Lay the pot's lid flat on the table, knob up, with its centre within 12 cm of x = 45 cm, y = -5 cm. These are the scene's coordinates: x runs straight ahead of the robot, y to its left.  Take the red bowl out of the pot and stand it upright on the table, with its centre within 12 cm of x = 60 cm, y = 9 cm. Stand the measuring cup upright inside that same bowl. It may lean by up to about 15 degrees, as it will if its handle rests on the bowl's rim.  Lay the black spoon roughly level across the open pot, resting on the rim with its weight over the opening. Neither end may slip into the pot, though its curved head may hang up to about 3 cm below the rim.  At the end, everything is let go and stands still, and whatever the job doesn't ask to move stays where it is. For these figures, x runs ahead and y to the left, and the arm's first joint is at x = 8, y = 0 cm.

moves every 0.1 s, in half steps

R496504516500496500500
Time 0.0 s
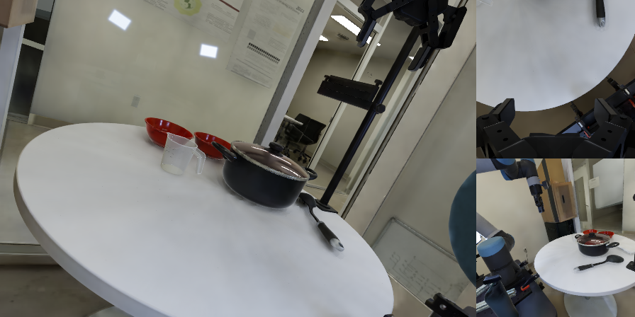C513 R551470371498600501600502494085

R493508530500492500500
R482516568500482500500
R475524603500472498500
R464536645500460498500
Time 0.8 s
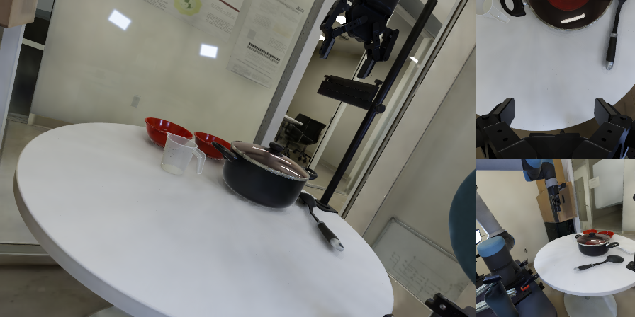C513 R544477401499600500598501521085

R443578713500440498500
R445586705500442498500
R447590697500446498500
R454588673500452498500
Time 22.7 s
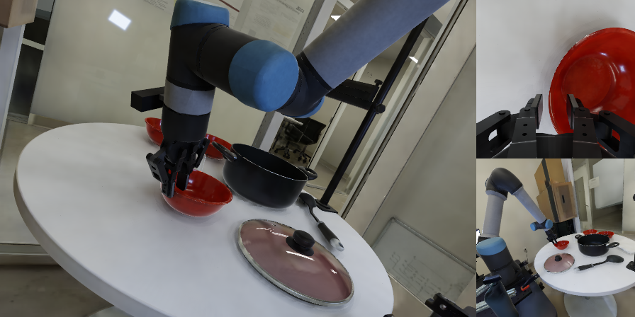C513 R491554376515595526546470584027

R484424512
R483416534498500502500
R474414581494502504500
R469412619490504506500
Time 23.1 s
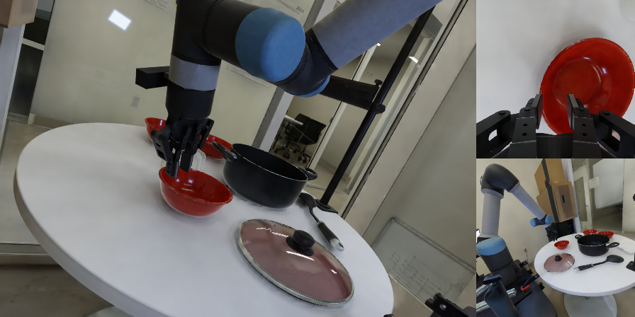C513 R489545379514596525546471584027

R460422657486506508500
R457432685482508510500
R455444695480508512500
R455456697480508512500
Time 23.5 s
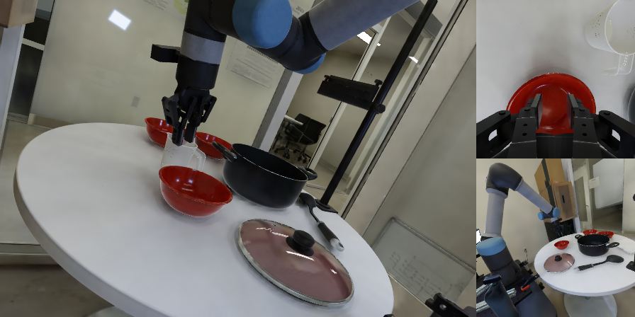C513 R484537400511598518550479584027

R460466677482508512500
R464474657484506510500
R473482621486506508500
R480488591490504506500
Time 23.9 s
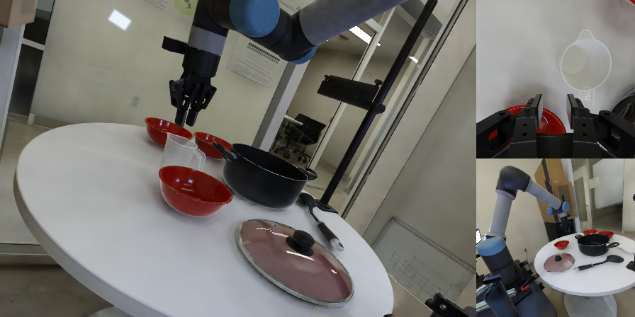C513 R480532419507599511553487584027

R487494556494502504500
R493500532
R496502516
R498504508
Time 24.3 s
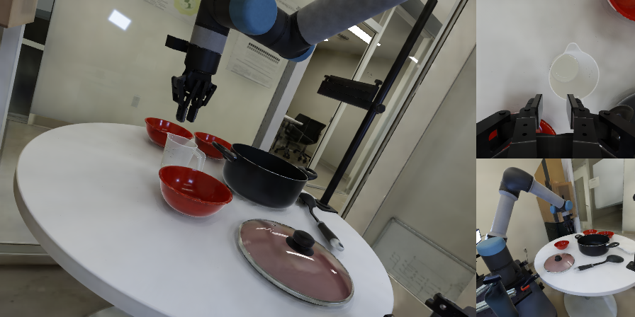C513 R479531424506599509554489584027

R498506504
R498506502
R498506500
hold
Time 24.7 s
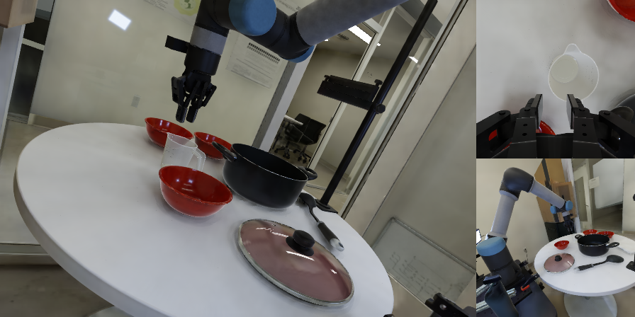C513 R479532424506599509554489584027

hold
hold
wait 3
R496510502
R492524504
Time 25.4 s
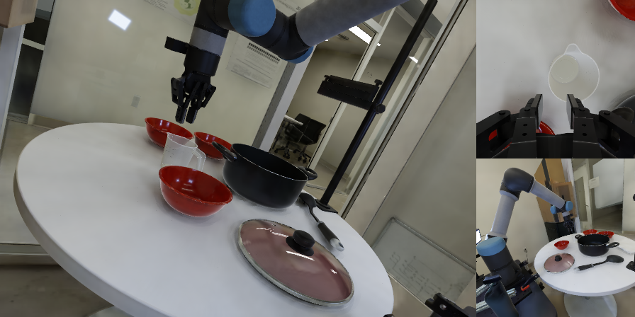C513 R479533425506599509554490584027

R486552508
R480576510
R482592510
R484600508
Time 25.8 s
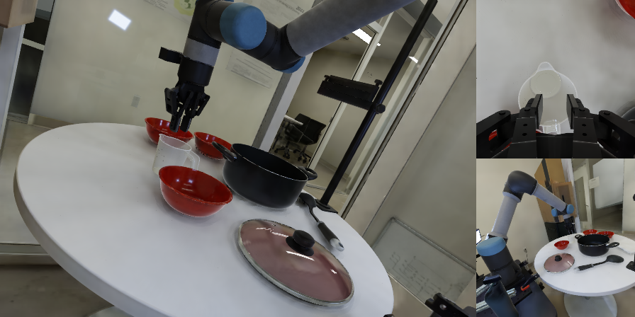C513 R477540426506599509554490584027

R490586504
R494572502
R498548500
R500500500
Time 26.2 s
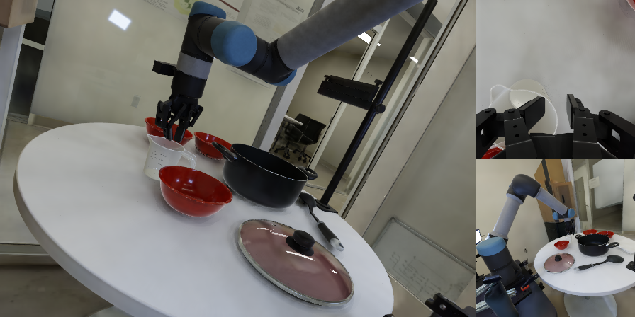C513 R476547427505599509554489584027

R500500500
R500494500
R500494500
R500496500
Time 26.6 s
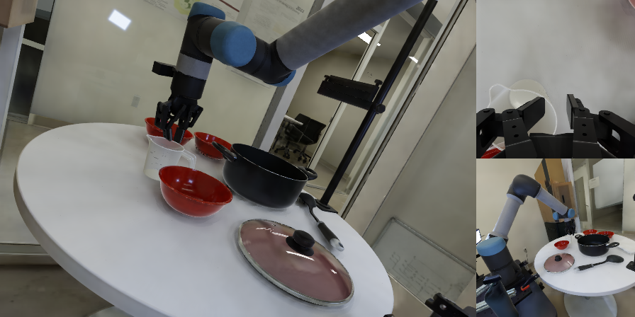C513 R476548427505599509554490584027

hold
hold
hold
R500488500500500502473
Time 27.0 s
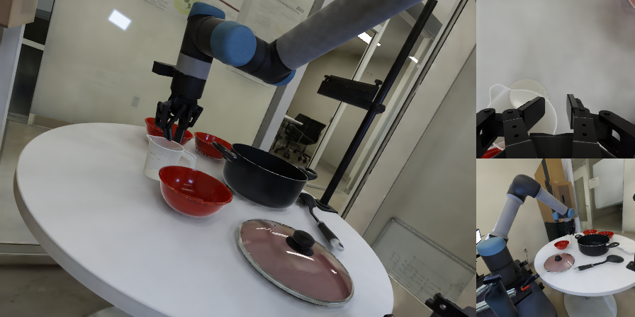C513 R476548427506599509554490584027

R502478500500500502473
R506468496494496506478
R512460492486492508478
R520466488476486515500
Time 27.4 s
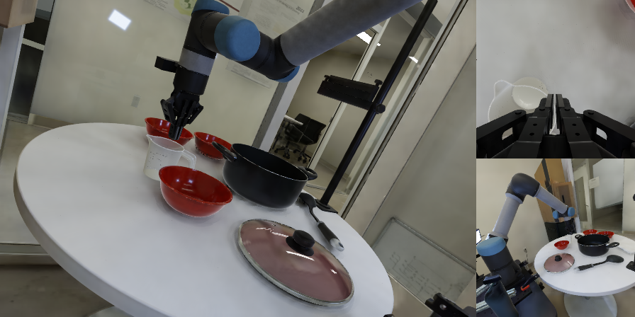C513 R476545426504600508553491584005

R528472485468482519514
R526480485470482517522
R524486487474484515520
R516492492482490510521
